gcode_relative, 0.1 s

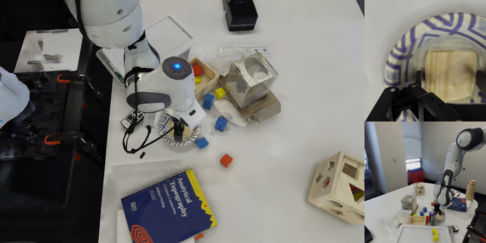R 506 -37 11, 0 0 -100, 16 99 0, 74. Camera 493 -391 783, 3 44 -90, 100 -8 -1

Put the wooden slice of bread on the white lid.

G91 G1 X0.0 Y0.0 Z0.0 A0.0 B0.0 C0.0 S73.5
